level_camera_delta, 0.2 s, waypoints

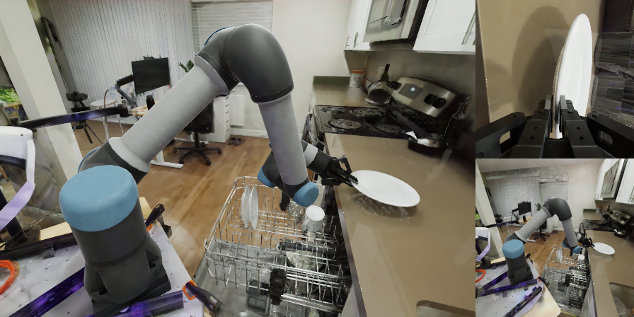R 385 400 627, 86 44 -25, 42 -90 -11, 6. Camera 454, 0 45 89, 100 0 0

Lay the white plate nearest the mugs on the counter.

R502506499500500500495
